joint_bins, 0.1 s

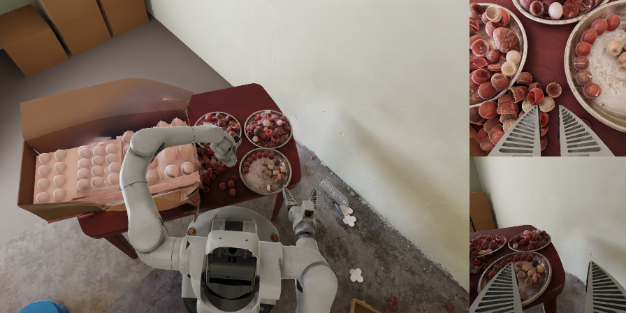R joints -142 5 9 -166 5 -24 6, 360 -268 202, 94 -2 -35, -3 -100 0, 119. L joints -26 28 115 -93 -133 44 43, 544 48 58, 28 -5 -96, -55 -83 -11, 31. Camera -152 -1 1328, 50 1 -87, 7 -100 2

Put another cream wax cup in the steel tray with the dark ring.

128 128 128 128 128 128 128 253 128 128 128 128 128 128 128 64
